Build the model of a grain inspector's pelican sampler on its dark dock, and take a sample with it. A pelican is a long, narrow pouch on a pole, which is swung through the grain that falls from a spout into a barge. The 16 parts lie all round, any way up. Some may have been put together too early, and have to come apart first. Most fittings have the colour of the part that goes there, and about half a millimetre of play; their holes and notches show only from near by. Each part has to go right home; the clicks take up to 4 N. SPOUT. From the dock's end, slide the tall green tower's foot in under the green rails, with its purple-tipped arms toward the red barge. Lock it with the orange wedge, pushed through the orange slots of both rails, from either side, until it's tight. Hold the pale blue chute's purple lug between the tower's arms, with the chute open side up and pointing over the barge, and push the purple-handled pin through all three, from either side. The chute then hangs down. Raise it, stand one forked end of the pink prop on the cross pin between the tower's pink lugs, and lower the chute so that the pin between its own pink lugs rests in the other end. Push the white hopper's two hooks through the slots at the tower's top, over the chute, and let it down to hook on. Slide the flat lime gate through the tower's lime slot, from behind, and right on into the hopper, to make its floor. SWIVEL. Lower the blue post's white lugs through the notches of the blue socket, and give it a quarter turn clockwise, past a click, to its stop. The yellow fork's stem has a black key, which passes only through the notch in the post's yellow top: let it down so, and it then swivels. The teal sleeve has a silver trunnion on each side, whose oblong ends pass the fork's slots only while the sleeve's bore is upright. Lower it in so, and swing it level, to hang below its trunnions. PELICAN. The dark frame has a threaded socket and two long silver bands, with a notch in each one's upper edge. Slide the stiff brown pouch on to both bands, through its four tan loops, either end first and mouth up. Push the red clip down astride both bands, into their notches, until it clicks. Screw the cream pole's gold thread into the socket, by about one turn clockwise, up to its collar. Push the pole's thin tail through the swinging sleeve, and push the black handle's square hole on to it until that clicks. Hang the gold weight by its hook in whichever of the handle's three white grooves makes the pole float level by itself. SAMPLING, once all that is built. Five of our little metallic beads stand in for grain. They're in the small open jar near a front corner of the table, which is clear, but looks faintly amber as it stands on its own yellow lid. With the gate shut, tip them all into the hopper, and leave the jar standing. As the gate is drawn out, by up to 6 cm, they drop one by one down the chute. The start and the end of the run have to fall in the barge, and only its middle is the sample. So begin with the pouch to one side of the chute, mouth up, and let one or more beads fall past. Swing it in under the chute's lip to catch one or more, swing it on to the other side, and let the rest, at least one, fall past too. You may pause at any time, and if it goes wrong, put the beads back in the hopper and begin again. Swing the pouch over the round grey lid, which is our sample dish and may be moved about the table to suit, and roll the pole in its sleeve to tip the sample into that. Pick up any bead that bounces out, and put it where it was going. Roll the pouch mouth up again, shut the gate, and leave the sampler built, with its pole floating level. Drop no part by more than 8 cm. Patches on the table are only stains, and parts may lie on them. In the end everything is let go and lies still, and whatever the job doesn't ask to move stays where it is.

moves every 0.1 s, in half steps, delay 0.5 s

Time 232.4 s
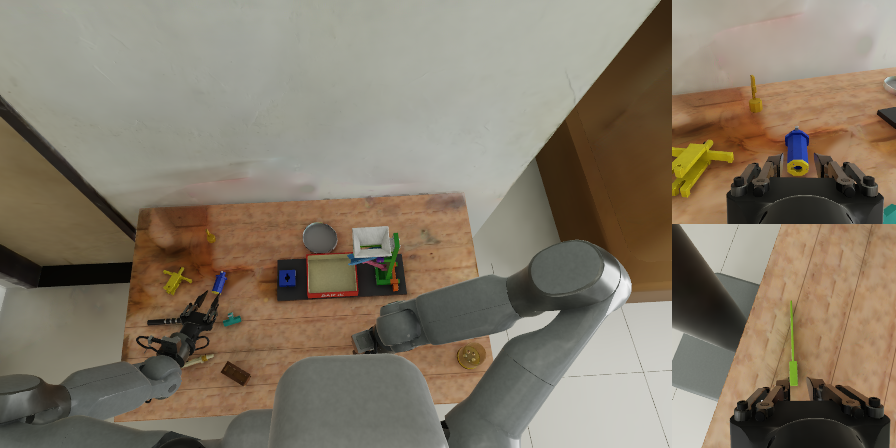C564 R516796292475596491463499593022e597654302 L413809344520543588598499478037e361698253

R500516498
R500514498e478500511
R500512498e478496511
R504512499
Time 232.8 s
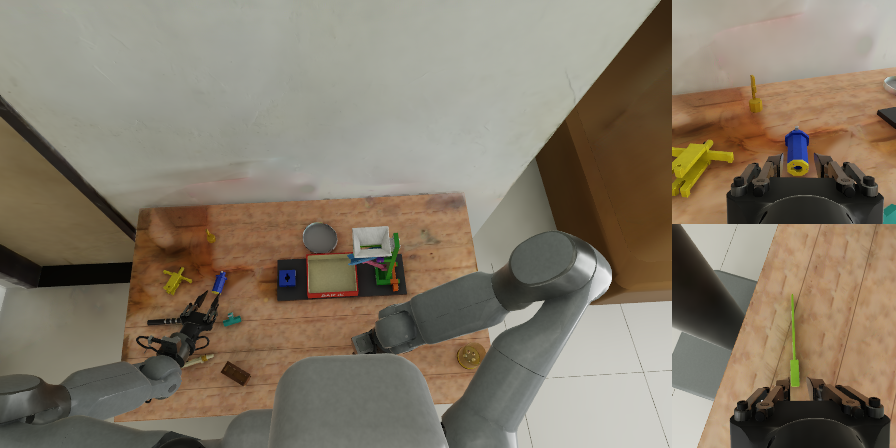C564 R516802292475596491463500593022e592656306 L413809344520543588598499478037e361698253

R502512502
R502508500
R502504498
hold
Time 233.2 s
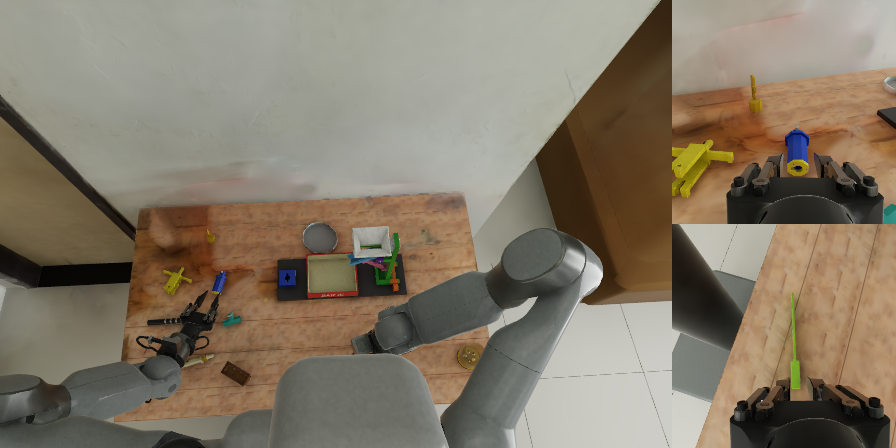C564 R516804292475596490463500593022e590658308 L413809344520543588598499478037e361698253

hold
R498522498
R494540497
R495544493
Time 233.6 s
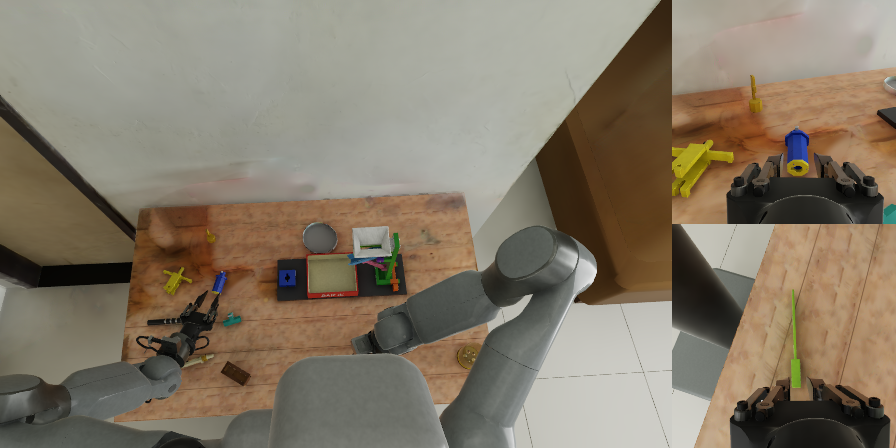C564 R516806292476597490463500593022e588658309 L413809344520543588598499478037e361698253

R497526494
R497520495
R494520497
R494520497
R494518497e480512513
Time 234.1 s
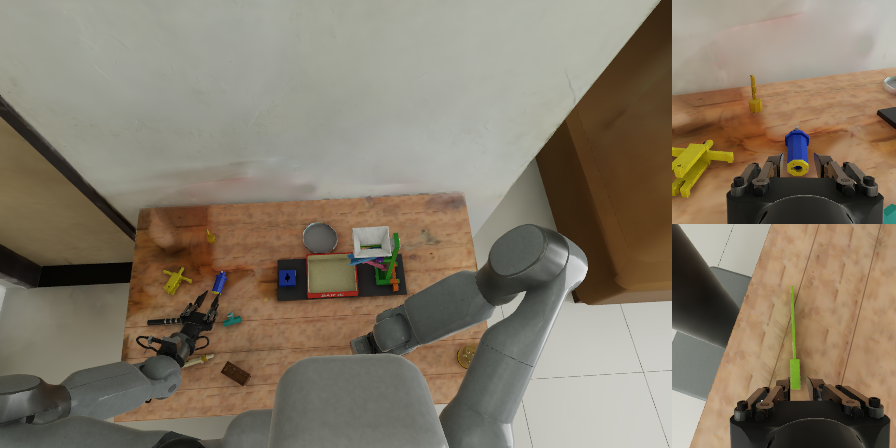C564 R516810292476597491463500593022e587662312 L413809344520543588598499478037e361698253

R494514499e480508511
R500510498
R500508498
R498510498
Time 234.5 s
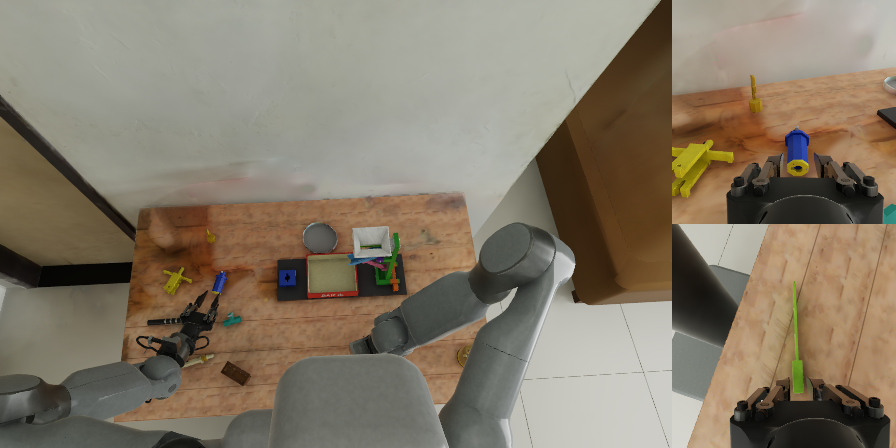C564 R515815291476597490463500593022e585666314 L413809344520543588598499478037e361698253

R498512498
R498512498
R498508500
hold
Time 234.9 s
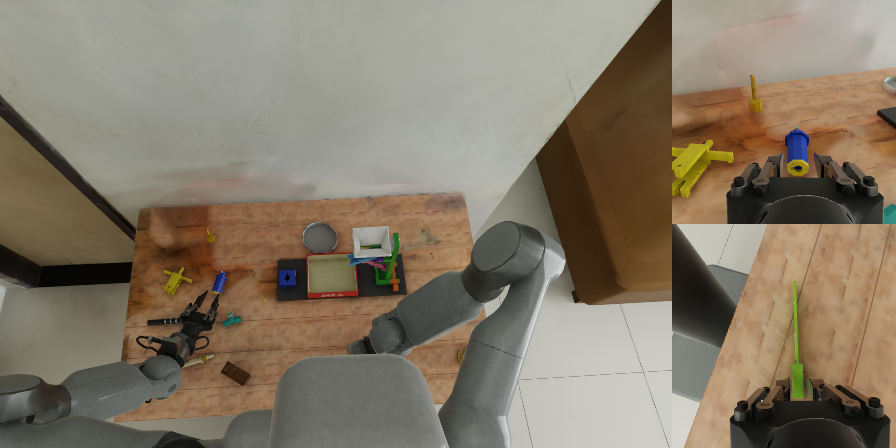C564 R514817291476596490463500593022e582668316 L413809344520543588598499478037e361698253

hold
hold
R498500500500500500478
R498502500500500500478
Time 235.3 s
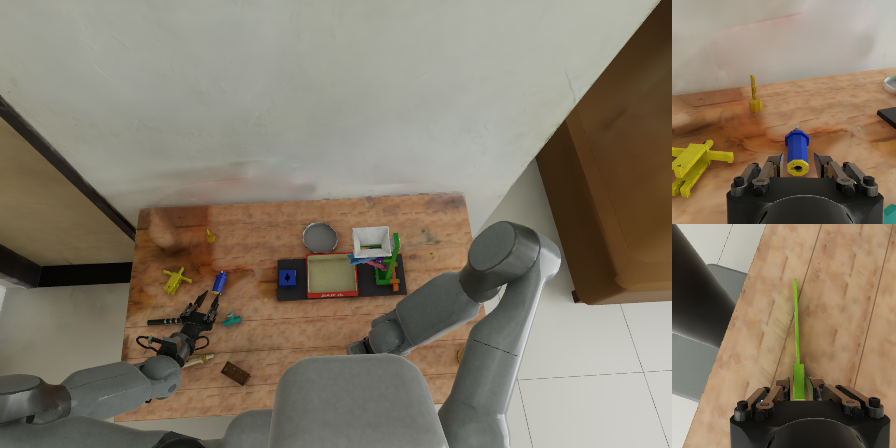C564 R514819291476597490463500593022e582669317 L413809344520543588598499478037e361698253

R500502500500500498486
R500502500500502498489
R500502498500500500489
R500502498500500500489
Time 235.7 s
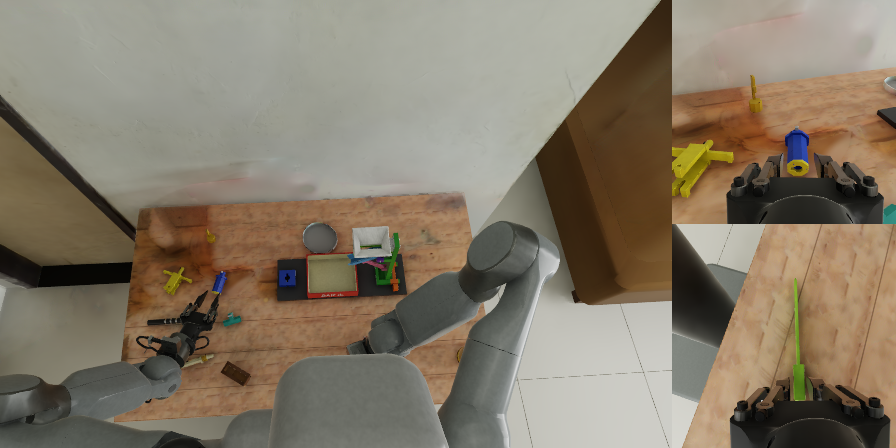C564 R514819291476597490463500593018e581670317 L413809344520543588598499478037e361698253

hold
hold
R502468500
R502436500
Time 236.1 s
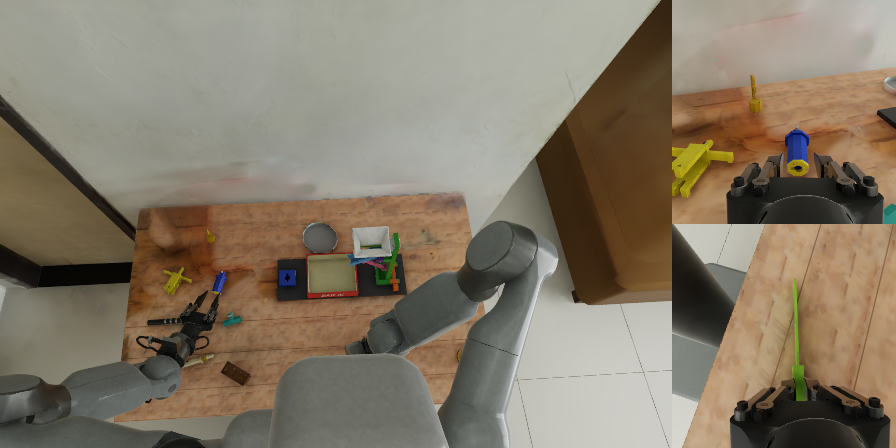C564 R514819291476597491463500593012e581669317 L413809344520543588598499478037e361698253

R490410529505500507490
R478404556510502514490
R469410583515504520490
R459420591519504523490
R461424594519504523490
R461420594519504523490e561492452
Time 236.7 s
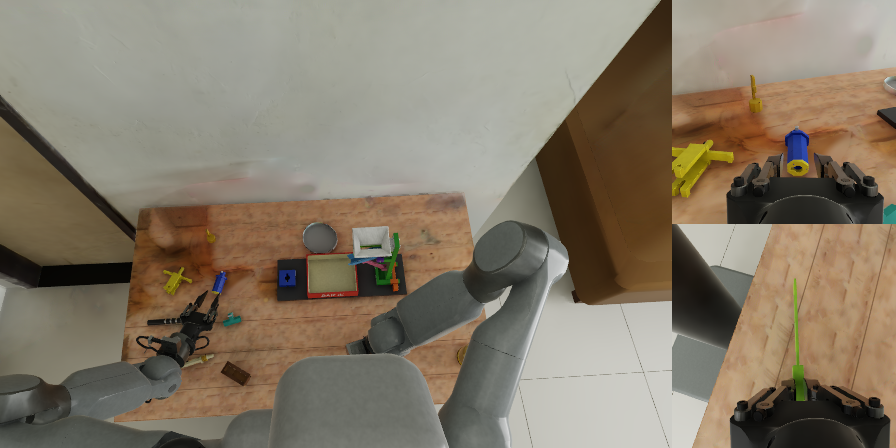C564 R514812291476597490463501593012e584663314 L413809344520543588598499478037e361698253

R465416592519504523490e565498450
R466412588519504523490
R472406585521502521490
R477404584521500521490
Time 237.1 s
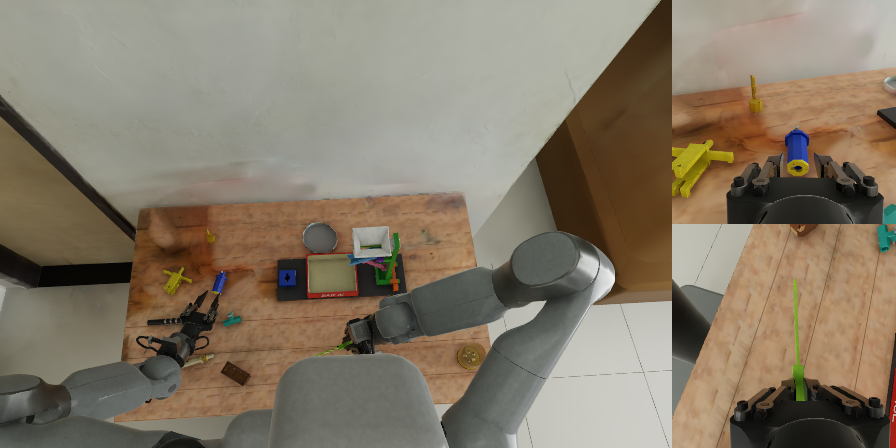C564 R507795305463593499466487593012e593653304 L413809344520543588598499478037e361698253

R481400578523500521490e556508447
R488398577523500521490e555516449
R490392571523498523490
R496390572523500521490
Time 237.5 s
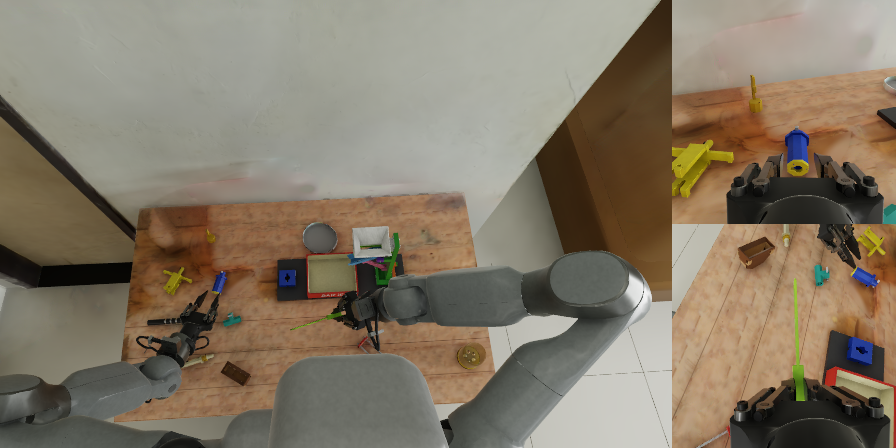C564 R500780321449586511470471591012e604651295 L413809344520543588598499478037e361698253

R501388567526500520490
R506388561528498518490
R512386558528498518490e549536448
R519384555528500518490e549544448
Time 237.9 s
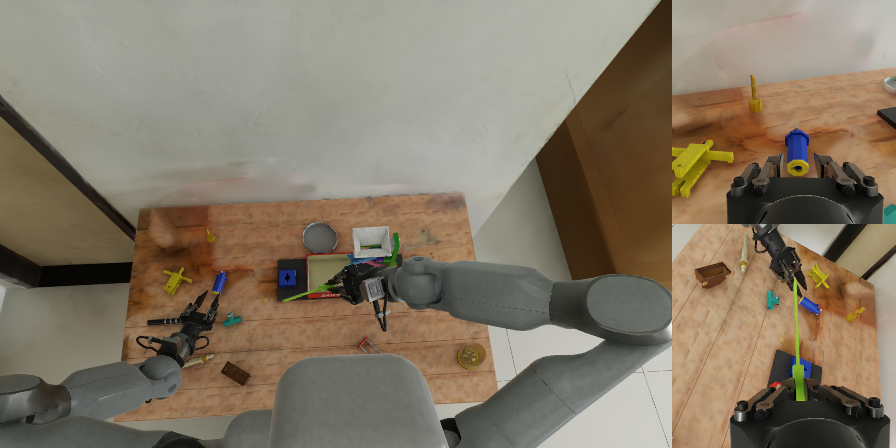C564 R496761336437575522474453585012e613652285 L413809344520543588598499478037e361698253

R525382552528500520490
R532384549530500518490
R542388548532502516490
R549388543532502516490
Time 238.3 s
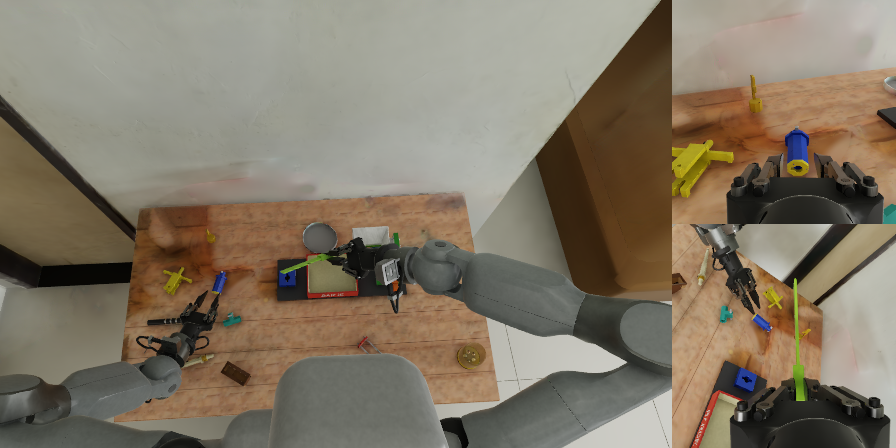C564 R496740348428561533480436575012e621655276 L413809344520543588598499478037e361698253

R561392541532504516490e540574447
R569398540534506517490e535582448
R582408537534508517490
R592418537534510515490
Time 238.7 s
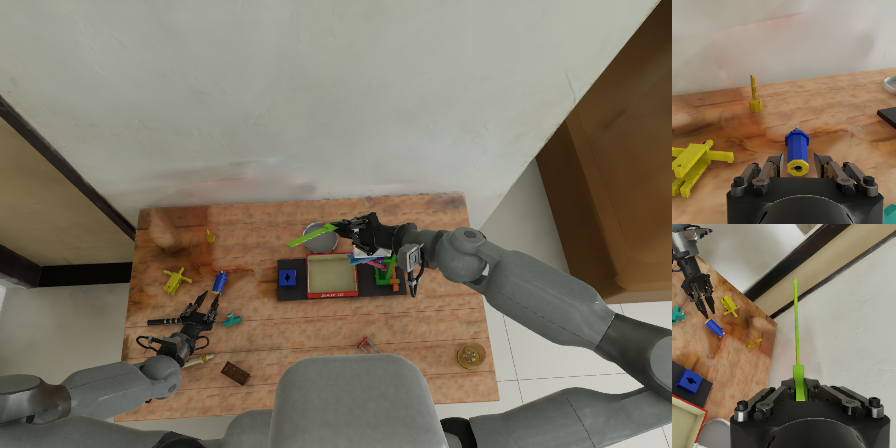C564 R501718357421545542488421560012e629663266 L413809344520543588598499478037e361698253

R590442532529512512490
R581464525523512511490
R576476520521512509490
R552484515513508506490
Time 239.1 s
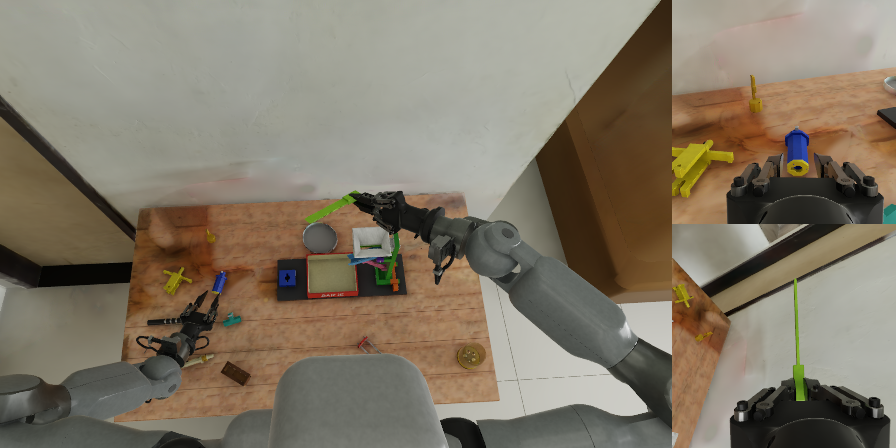C564 R512698364418526551497409540012e636676256 L413809344520543588598499478037e361698253

R552496515511510506490
R562506517514512504490
R574514518515516506490
R553510513509510505490
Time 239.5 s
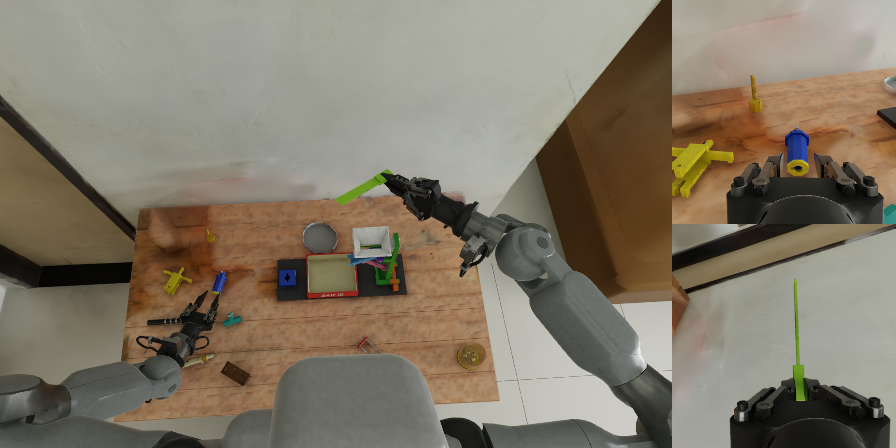C564 R528689370421509560505402521012e639691248 L413809344520543588598499478037e361698253

R547524508505510505490
R555534512508514503490
R565544511507516505490e491544462
R543532508503510505490e494524473
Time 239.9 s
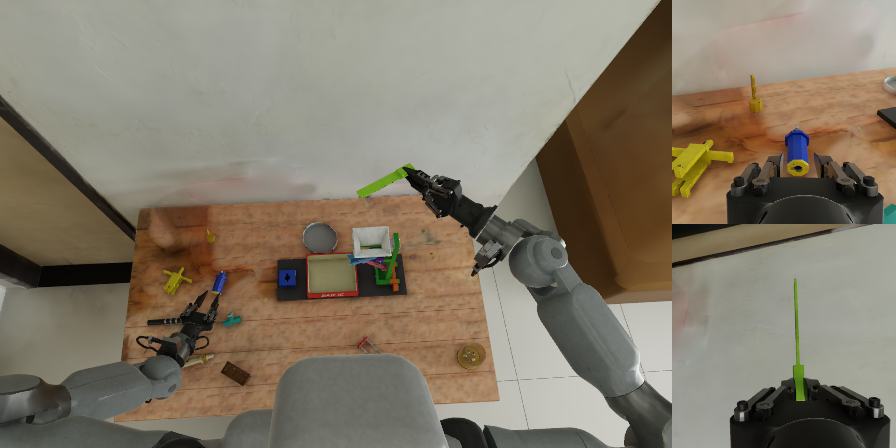C564 R537688373424502565508401512012e639700243 L413809344520543588598499478037e361698253

R540542505502510500490
R542548504504512501490
R552562505504514503490
R536546503502510502490
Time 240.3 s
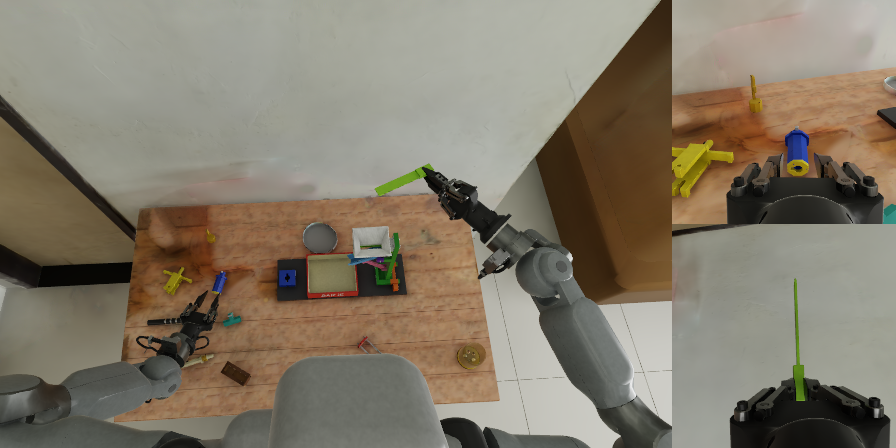C564 R550692375431495572511401503012e638711237 L413809344520543588598499478037e361698253

R530548500500510500490
R533556498500512498490
R537570497500514500490
R525548497500510502490
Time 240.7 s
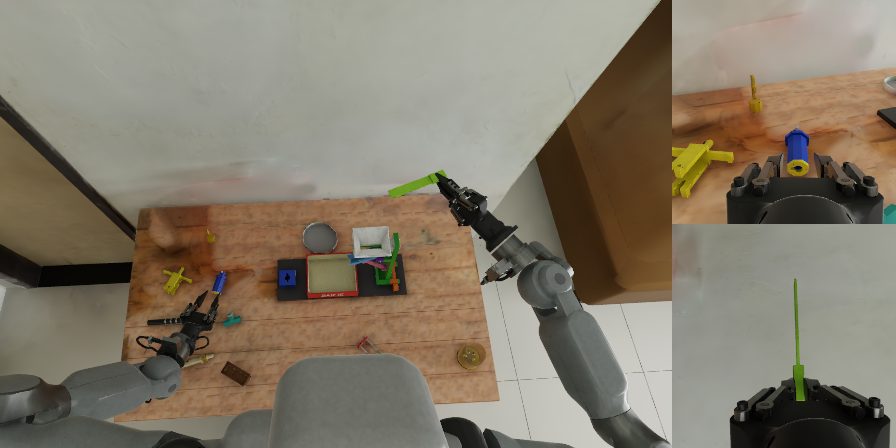C564 R558700377437492577511401499012e636717231 L413809344520543588598499478037e361698253

R523552493498510502490
R525560491500510498490
R526576487498512498490e488516470
R519554493498510500490
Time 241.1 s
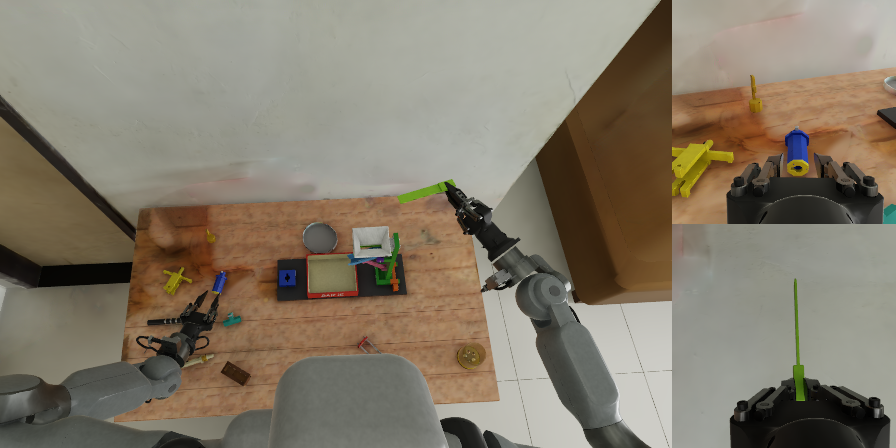C564 R565710377443491582510401496012e634722226 L413809344520543588598499478037e361698253

R514554488496508499490
R516560484498510498490
R519574480496510497490
R512554485496506499490
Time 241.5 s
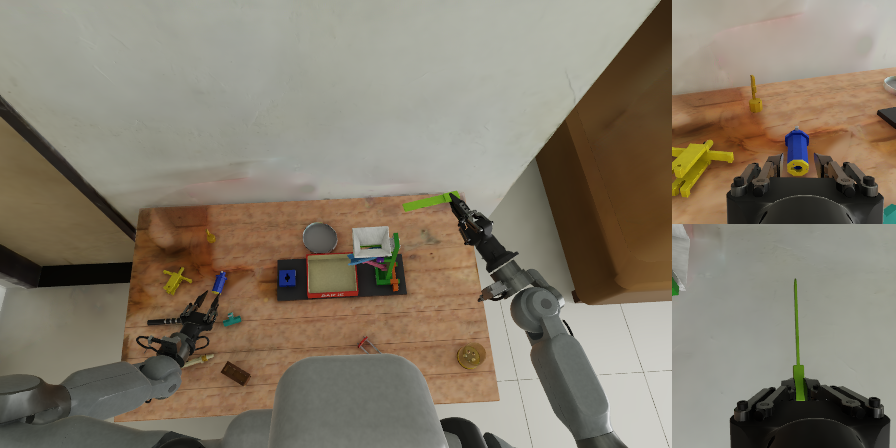C564 R570721376449491586509401495012e632726221 L413809344520543588598499478037e361698253

R512552484496508497490
R511560477499510496490
R508576471496510497490
R505552480496506499490
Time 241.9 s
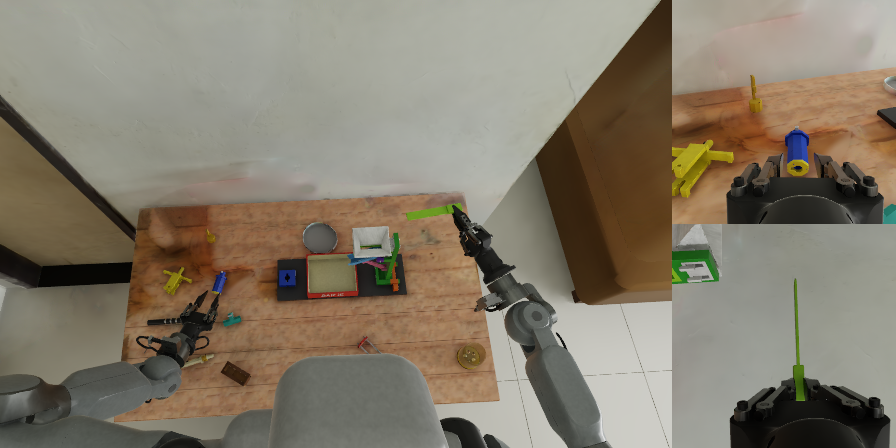C564 R574732374455493589507400495012e630728217 L413809344520543588598499478037e361698253

R505552480496506499490
R505552478497508495490
R503560476494508497490
R503546480496506497490
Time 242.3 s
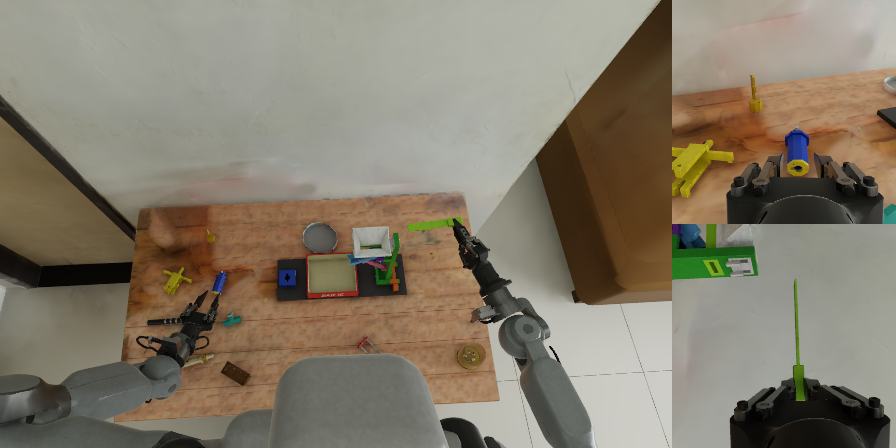C564 R577743370460495592504400496012e627731212 L413809344520543588598499478037e361698253

R500532486
R495526495498504500490
R490522501
R486516502
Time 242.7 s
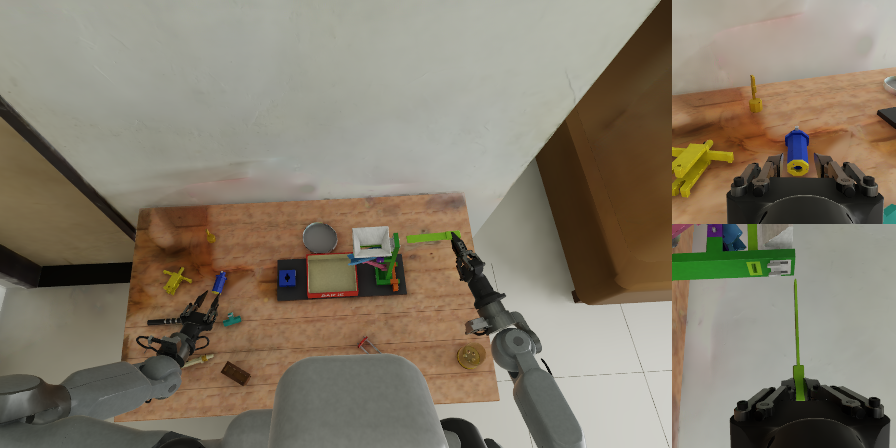C564 R578752367464498593502400498012e625732208 L413809344520543588598499478037e361698253

R489512505
R493508505
R494506503500502498490
R494506503
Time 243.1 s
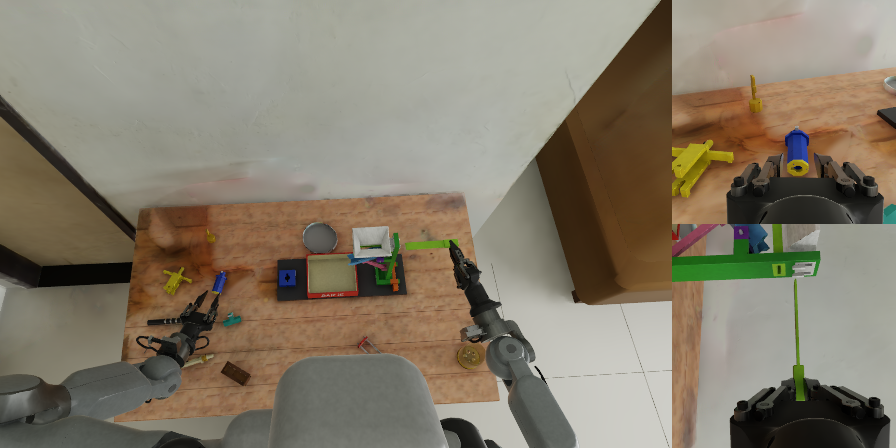C564 R578760364468500595501400500012e623734206 L413809344520543588598499478037e361698253

R490506503
R492506503
R495504503
hold
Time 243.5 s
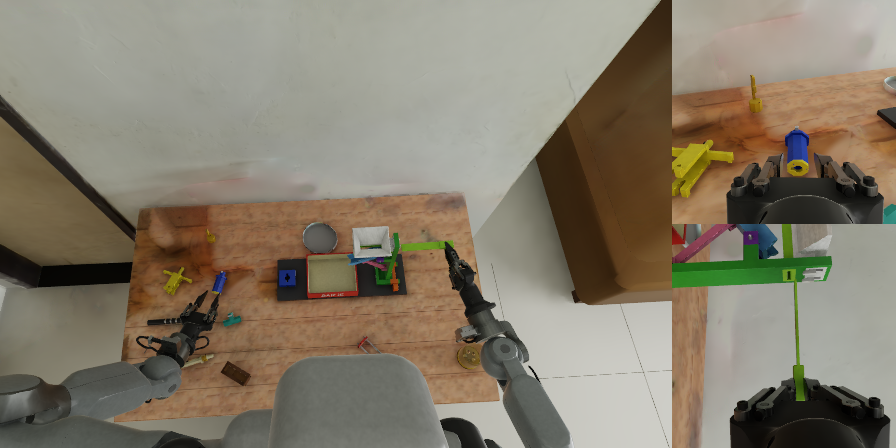C564 R576763365468500595500400501012e622736207 L413809344520543588598499478037e361698253

hold
hold
hold
R496500499
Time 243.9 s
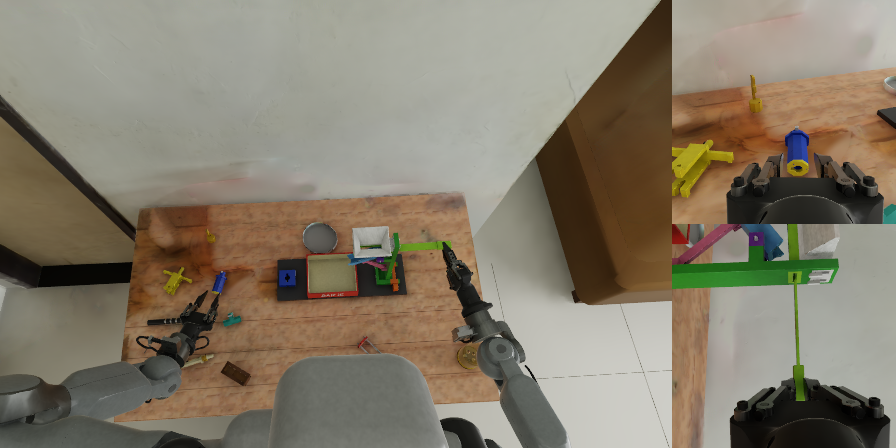C564 R575764365469501595500400501012e622737208 L413809344520543588598499478037e361698253

R492500499500502500490
R490498499
R488496498
R492498501
R492500501
R492498501
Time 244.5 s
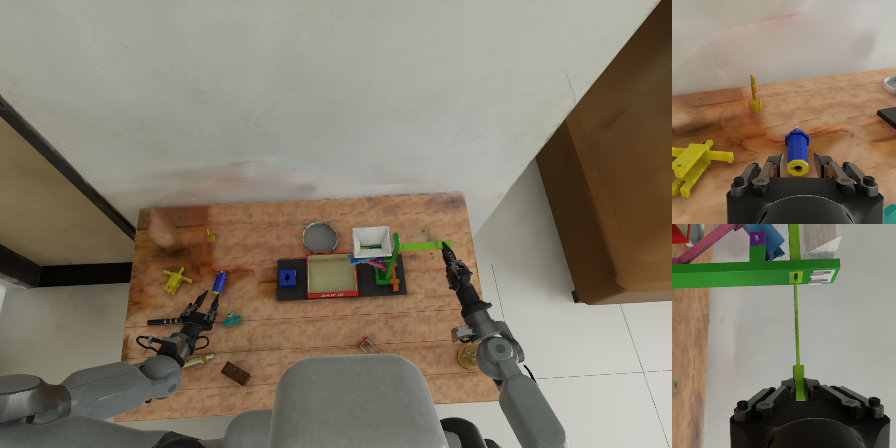C564 R574764365469501595500400500012e622737208 L413809344520543588598499478037e361698253

R494498499
R496498499
hold
hold
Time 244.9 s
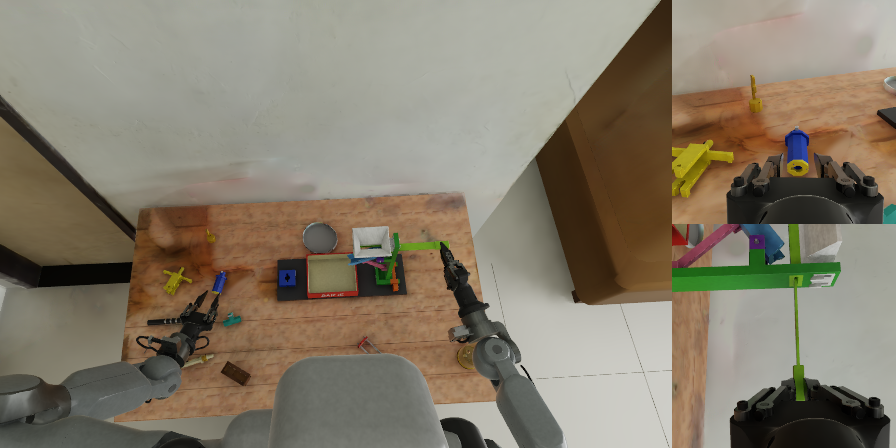C564 R573764365470501595500400500012e621738208 L413809344520543588598499478037e361698253

R494500499
R490500499
R488500498
R486500498
R500500500
R500500500500500500490
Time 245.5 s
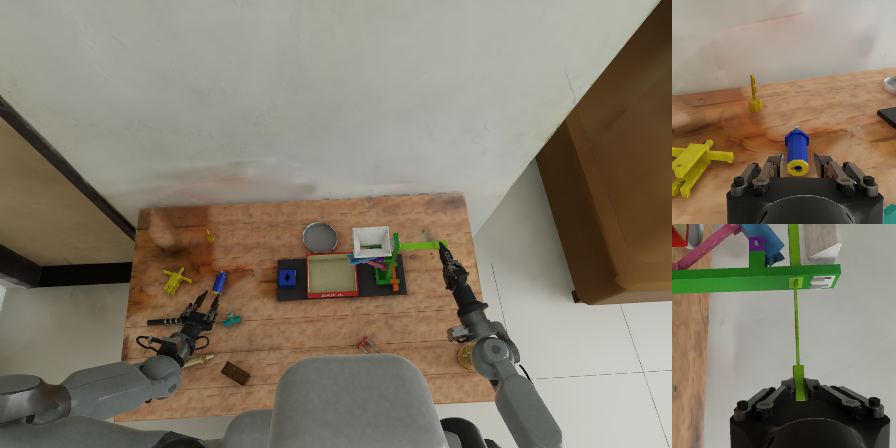C564 R572764365470500595500400500012e621738208 L413809344520543588598499478037e361698253

hold
hold
hold
hold
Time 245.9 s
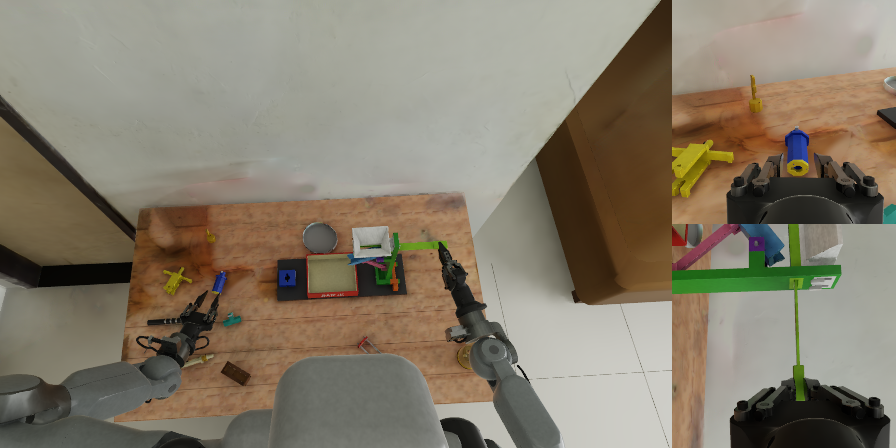C564 R572764365470500596500400500012e621739208 L413809344520543588598499478037e361698253

hold
R500500498498502500490
R500500498
R496500497
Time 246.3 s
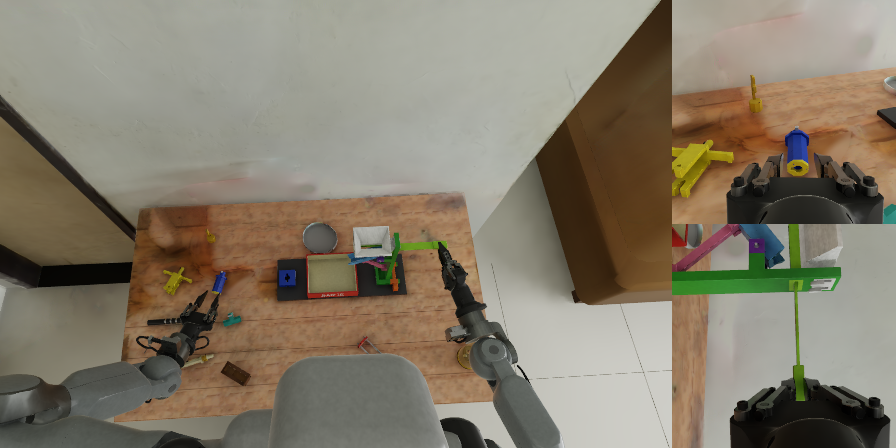C564 R572764365471500596500400500012e621739208 L413809344520543588598499478037e361698253

R496500499
R494500499
R496500499
hold
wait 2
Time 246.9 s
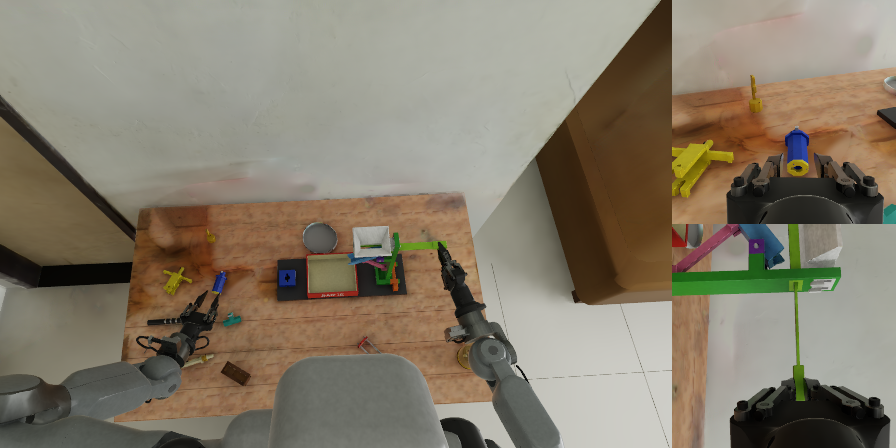C564 R572764365471501596500400501012e621739208 L413809344520543588598499478037e361698253

R496500499
R492500501
R488500500
R486500498
R488500498
R488500498
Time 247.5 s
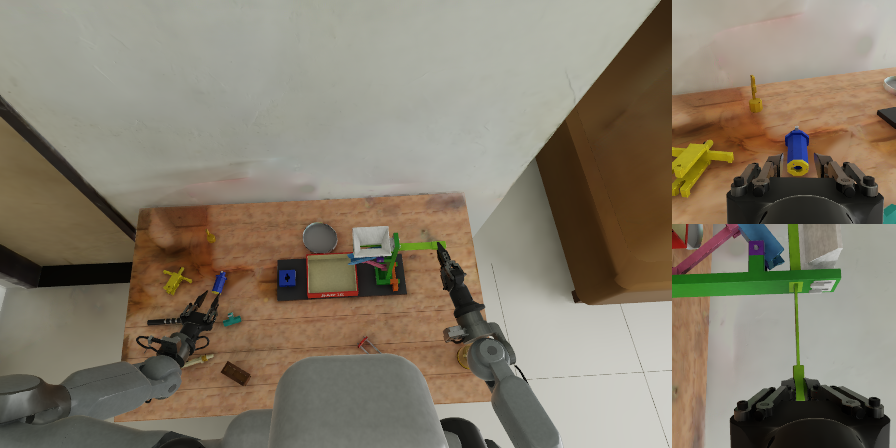C564 R571764365471501596500400501012e621739208 L413809344520543588598499478037e361698253

R488500500
R490500501
R490500499
R490500499
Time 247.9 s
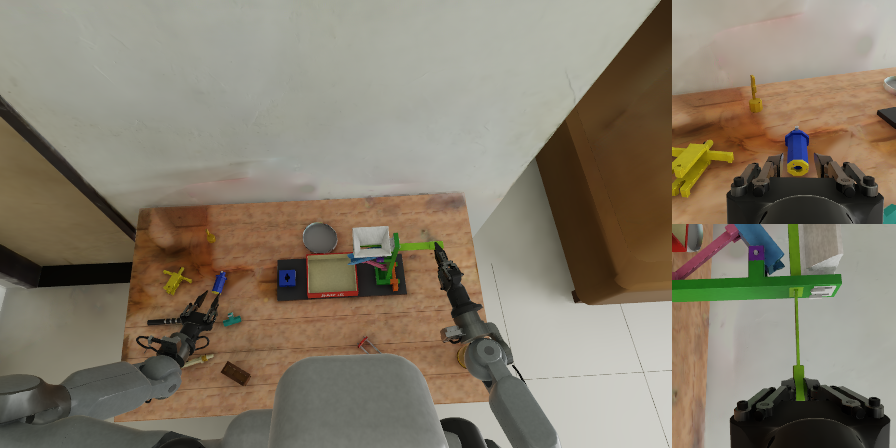C564 R569764365471501596500400501012e620740208 L413809344520543588598499478037e361698253

R490500499
R490500501
R490500501
R490500499
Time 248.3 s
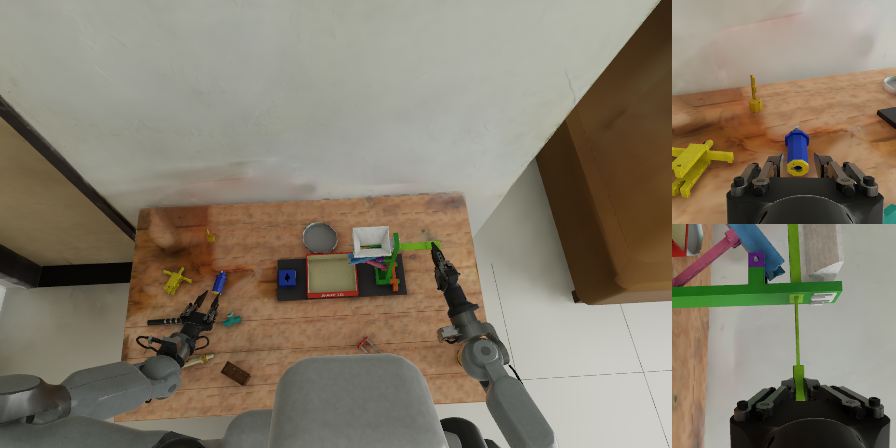C564 R567764365471501596500400501012e620740208 L413809344520543588598499478037e361698253

R488500498
R486500498
R488500498
R490500499e487514494
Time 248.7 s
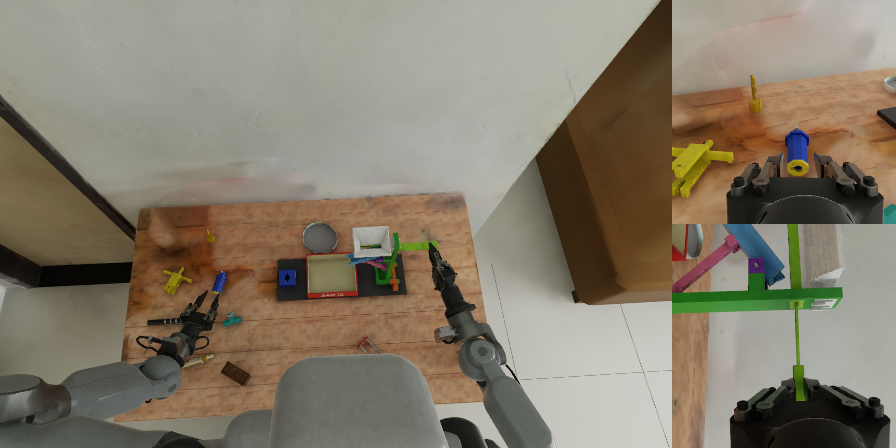C564 R565764365471501596500400501012e619741208 L413809344520543588598499478037e361698253

R488500500e485516494
R490500501
R490500499
R490500499
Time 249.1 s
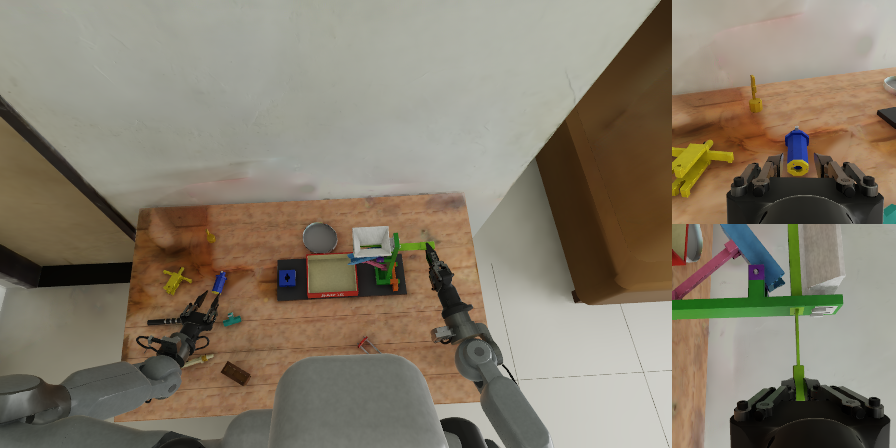C564 R563764364471501596499400501012e619742208 L413809344520543588598499478037e361698253

R488500498
R490500499
R490500499e483516494
R488500500e481520491
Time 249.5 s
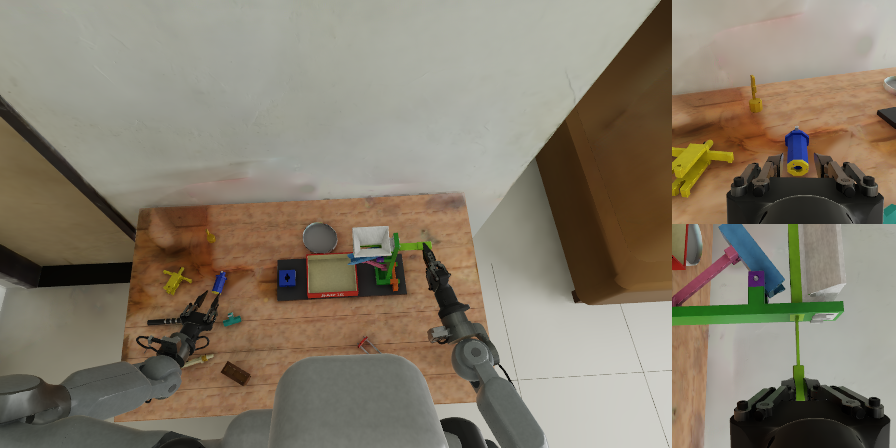C564 R561764364472501596499400501012e617744208 L413809344520543588598499478037e361698253

R490500501
R490500499
R488500498
R486500498
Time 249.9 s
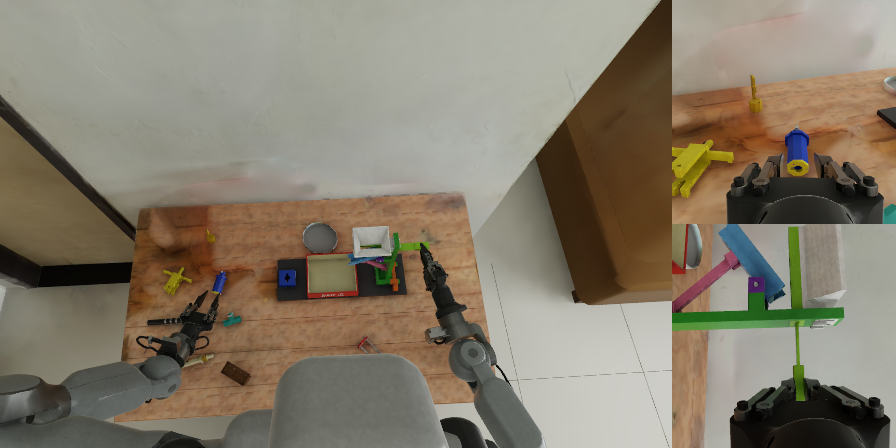C564 R560764364471501596499400501012e616745208 L413809344520543588598499478037e361698253

R488500498e481516493
R490500499e479520491
R490500501
R490500501
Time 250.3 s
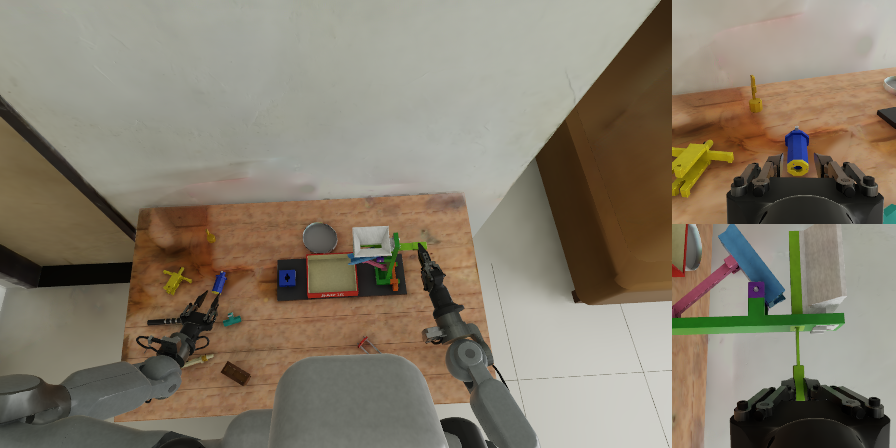C564 R558764364472501596499400501012e614748207 L413809344520543588598499478037e361698253

R488500498
R490500499
R490500499e479518493
R490500499e473520490
